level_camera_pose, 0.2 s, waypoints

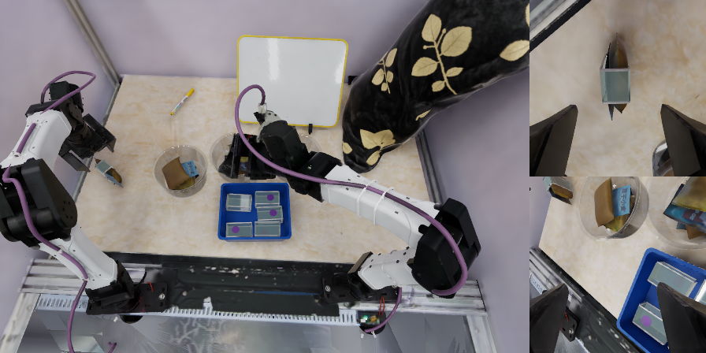R -71 651 389, -68 51 52, 72 61 34, 84. L -487 742 476, -33 91 24, 60 1 80, 79. Camera 864, 0 87 49, 100 0 0
R482663347432551552572561534084 L378685369467591524560501580079

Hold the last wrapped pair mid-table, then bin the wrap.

L377691369467591524559501580058
